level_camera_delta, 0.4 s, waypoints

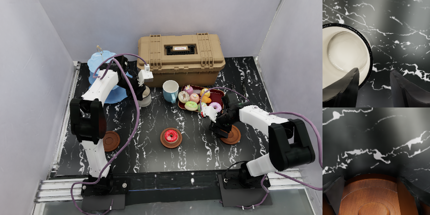R 262 910 414, -37 92 11, 29 0 96, 58. L -119 804 558, 65 75 13, 22 -3 -97, 35. Camera 934, -2 86 52, 100 2 0

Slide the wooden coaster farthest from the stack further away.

R503502497499501498501 L507487511505500495499
